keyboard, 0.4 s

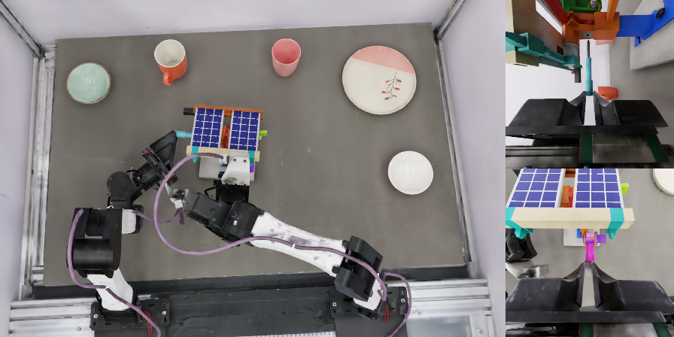R -48 1266 291, 5 65 76, 100 2 -8, 15. L -203 1299 427, 77 0 64, -1 100 1, 15. Camera 1441, 0 97 26, 100 0 0

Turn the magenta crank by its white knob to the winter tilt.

R> d6 f7 s1 x2 L> x15
